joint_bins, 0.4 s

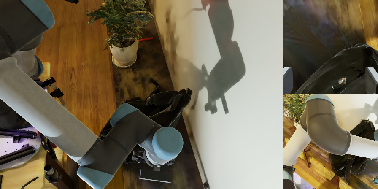R joints -226 -56 85 -109 -87 62, 547 -349 550, -10 17 -98, -95 29 14, 68. Camera 469 -583 1333, 11 56 -82, 98 -20 0

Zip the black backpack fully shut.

done
